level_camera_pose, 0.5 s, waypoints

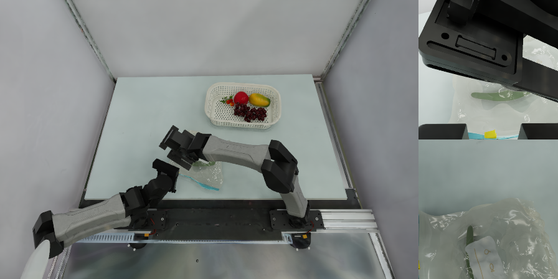R -95 850 417, -28 83 49, 54 -28 79, 73. L -171 894 346, 32 48 82, 91 7 -40, 12. Camera 955, -3 87 50, 100 3 0
R476713354472583549554472579073 L457723336532548582591507460012

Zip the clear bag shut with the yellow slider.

R476717354473585545553474580074 L466724331543551574587499451000
